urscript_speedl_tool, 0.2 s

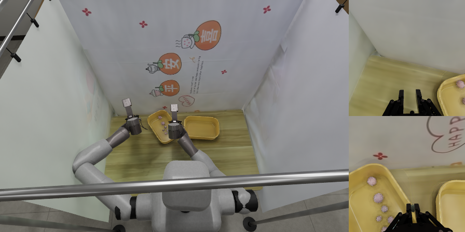R -16 1192 693, 0 74 67, 100 1 0, 6. L -299 1120 687, -22 71 67, 95 0 31, 22. Camera 1295, -2 85 53, 100 2 0

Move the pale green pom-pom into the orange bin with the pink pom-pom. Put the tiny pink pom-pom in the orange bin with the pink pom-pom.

speedl(in_tool([-0.059, -0.113, 0.060, 0.27, -0.05, -0.29]), a=5) # right
rq_move(250) # right
speedl(in_tool([0.000, 0.000, 0.000, 0.00, 0.00, 0.00]), a=5) # left
rq_move(170) # left
